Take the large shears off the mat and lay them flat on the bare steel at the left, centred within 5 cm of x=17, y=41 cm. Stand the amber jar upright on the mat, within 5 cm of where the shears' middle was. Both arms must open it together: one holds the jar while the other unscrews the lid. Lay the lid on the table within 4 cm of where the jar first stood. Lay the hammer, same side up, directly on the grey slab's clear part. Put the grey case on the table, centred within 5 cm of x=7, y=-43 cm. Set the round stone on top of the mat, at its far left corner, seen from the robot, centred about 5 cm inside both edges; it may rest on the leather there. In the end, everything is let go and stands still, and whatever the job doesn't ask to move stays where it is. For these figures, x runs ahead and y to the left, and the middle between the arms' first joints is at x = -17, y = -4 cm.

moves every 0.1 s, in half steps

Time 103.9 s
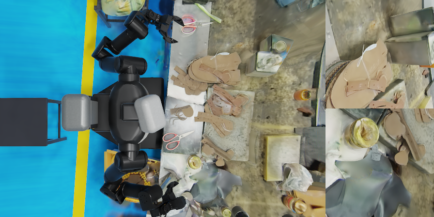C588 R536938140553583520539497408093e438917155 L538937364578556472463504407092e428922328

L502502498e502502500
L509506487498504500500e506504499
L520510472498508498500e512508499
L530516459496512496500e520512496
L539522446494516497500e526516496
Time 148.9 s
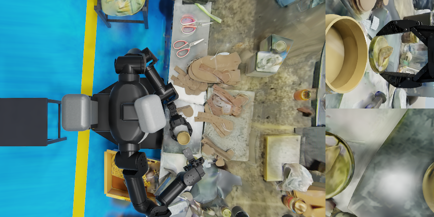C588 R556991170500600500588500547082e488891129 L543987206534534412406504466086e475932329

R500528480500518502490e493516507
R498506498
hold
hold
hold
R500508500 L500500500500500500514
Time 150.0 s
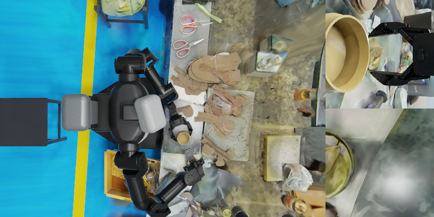C588 R556998169500600500590500543082e488895132 L542988206533535412406504466092e475932329

R496528500 L502496500
R496526500
R496520500
R496512500
R498506502 L500498504
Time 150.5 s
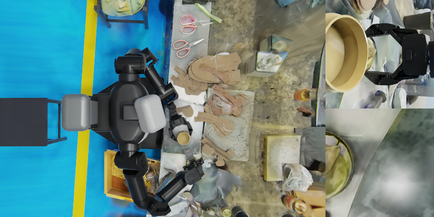C588 R556999169500600500590500543082e489897133 L542987206533534412406504466092e475932329

R498504500 L501498506
R498504500500500500514 L495492514
R498502500500500500511 L492488521
R496498500500500500510 L492488523
R498492500500500500505 L492488519
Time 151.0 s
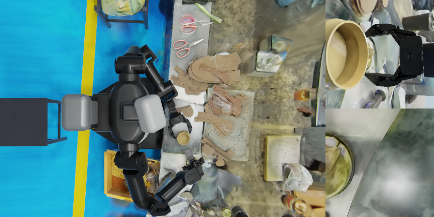C588 R556999169500600500590500543092e489897133 L541985210534534412406504466092e473931334

R498492500 L493492513
R500484500 L493490515
R502474500 L492488521
R504470500 L492486525
R506468499 L492488525
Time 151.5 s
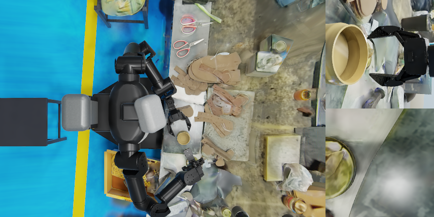C588 R555998169499600500590501543092e488895131 L539982215534534412406504466092e472929338

R506476499 L495492514
R506484499 L497496506
R504488500 L496498502
R504488500 L498500504
R506490499 L498498504
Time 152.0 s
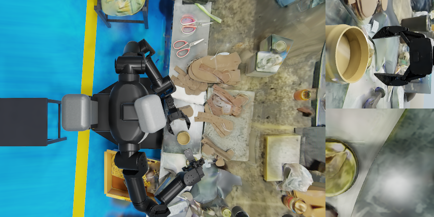C588 R555995169499600500590501543092e488893130 L539981216534535412406504466092e471928341

R506490499 L500496502
R504490500 L498498502
R504488500 L498500504
R504490498
R506492497
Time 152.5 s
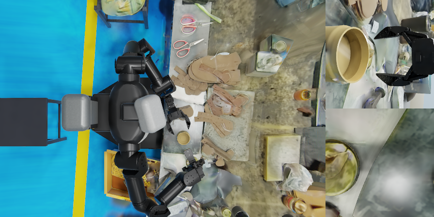C588 R555994169499600500590501543092e488893130 L539981217534535412406504466092e471928341

R506490499
R504490500
R504488500
R504490500
R506494499
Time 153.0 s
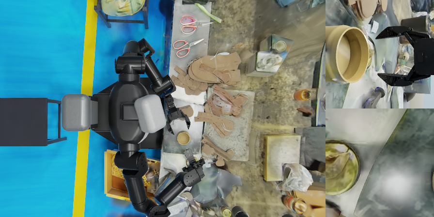C588 R555993169499600500590500543092e488892130 L538980217534534412406504466092e471928341

R506496499
R504496500
R504496500
R504496500
R504496500
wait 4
L502498502e498500500
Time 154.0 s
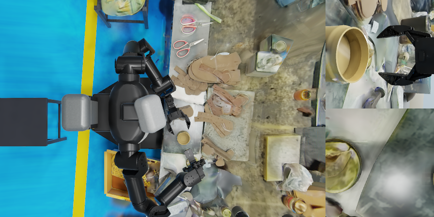C588 R556992169500600500590500543092e488892130 L539980217534534412406504466092e470928341

L507494509498498502500e492500503
L514490523496494504500e482498506
L521488536497490506500e473496509
L529484552497488506500e463494509
L532480565495486507500e455492512
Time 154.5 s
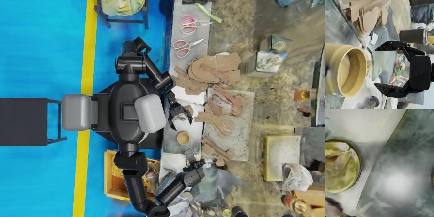C588 R556992169500600500590500543092e488892130 L543977225538533413409498459092e464927343

L534482581495484509500e449488515
L533484593497484508500e445486517
L532482608499484506500e441480517
L525480620501484506500e438474520
L518480631503484506500e436470522
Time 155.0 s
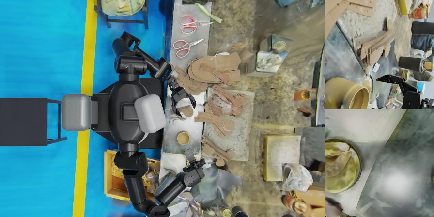C588 R556992169500600500590500543092e488892130 L550971251546533418415491448092e449922348

L510478636504484504500e436464524
L502478636506486503500e438460524
L492476633508490503500e440456524
L486472630512492501500e444452523
L479470622514494501500e448448523
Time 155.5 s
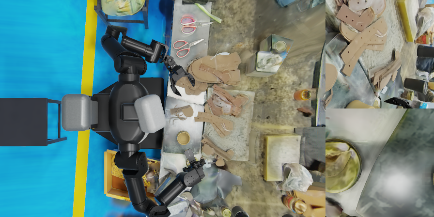C588 R556992169500600500590500543092e488892130 L548964283552539425420493441092e434911353

L472468609514498503500e452448522
L471468597514500503500e460448520
L472468585514500503500e463450517
L472470571514502503500e469454515
L475474557512504501500e475460512
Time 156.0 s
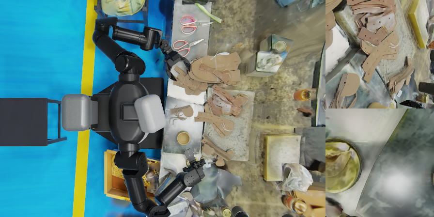C588 R556992169500600500590500543092e488892130 L540956305550549429419498441092e425899358

L480478544510504501500e481466510
L483484530508502501500e487474507
L490490517e492484503
L495498507e496494500
hold
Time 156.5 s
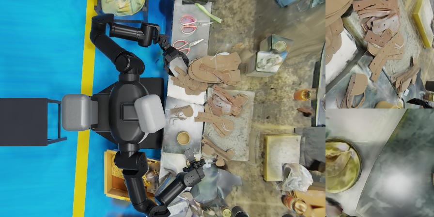C588 R556992169500600500590500543092e487892130 L537953310549553430418500442092e422894359

hold
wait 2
R496502502502502500500e496500498
R490502505506506501500e490502497
R481506508512512503500e478504496
R475506508516518503500e467504493
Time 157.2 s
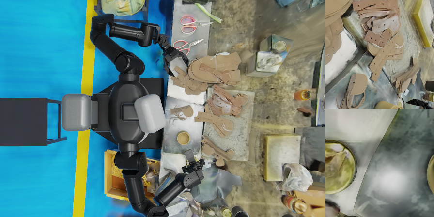C588 R554992171499600507593498537092e485892129 L537953310549552430418500442092e422894359

R468506505520522504500e459502492
R468502501522524504500e453500490
R469498493522528502500e451496488
R473494488520530502500e449490489
R474490482518528502500e453486488
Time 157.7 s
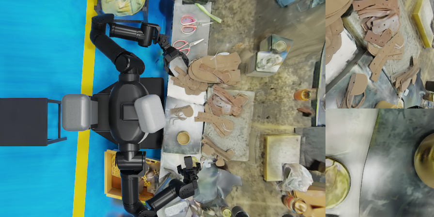C588 R548990171502596527599495512092e473891126 L537953310549552430418500442092e422894359

R482484478516528501500e455482490
R484484473514526501500e459480490
R488484475510522499500e465480491
R490486477508518499500e471482493
R492488483506514499500e479486494
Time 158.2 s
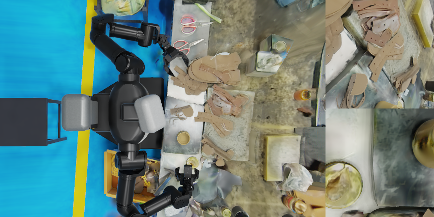C588 R546985165509593536599493492092e465887124 L537953310549552430418500442092e422894359

R495494486502508500500e488490497
R495500494e496496498
R496502498
hold
hold
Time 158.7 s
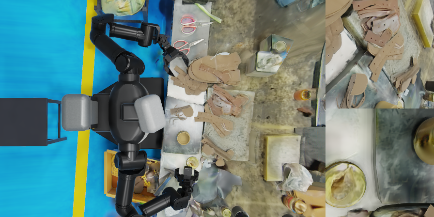C588 R546985164510592537599493489092e462886124 L537953310549552430418500442092e422894359

hold
R494504505506504499500e490508503
R483510516518512500500e467524513
R463516515528526501500e434540526
R443518495534540501500e399542537
R426516459534550499500e376528549
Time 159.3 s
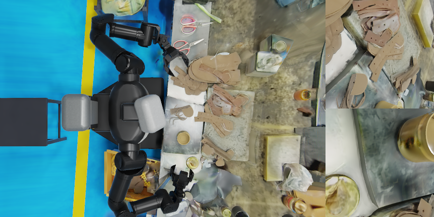C588 R538986166521582553595497468092e448892130 L537953310549552430418500442092e422894359

R408512414524556498500e367508556
R395504389514556499500e373488558
R398498391506546501500e398476551
R428496420500530502500e437478534
R469498465498512500500e473488514
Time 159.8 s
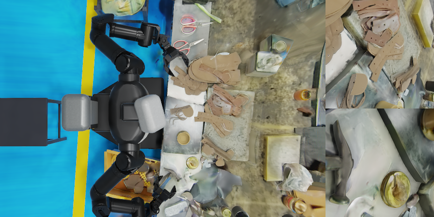C588 R518986145541576549576500436092e424891141 L537953310549552430418500442092e422894359

R493500493
R498500498
hold
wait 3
R498504500500500500482
R500508502500498500482
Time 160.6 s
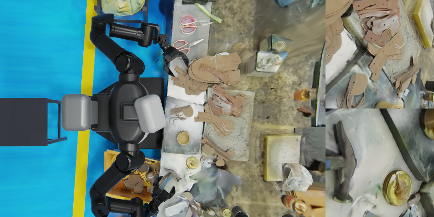C588 R517987145542577549576499435085e423890141 L537953310549552430418500442092e422894359

R501516506500498502468
R503520508500496500476
R503522508500496500479
R503522506502496500488
R504522504502496500494
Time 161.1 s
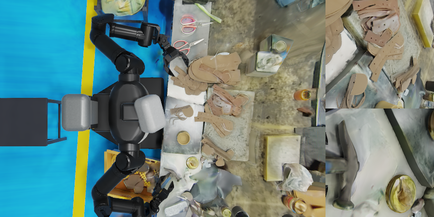C588 R517992146540576550578500438052e426893141 L537953310549552430418500442092e422894359

R502528502
R502526504
R502526502
R504518502
R504510502
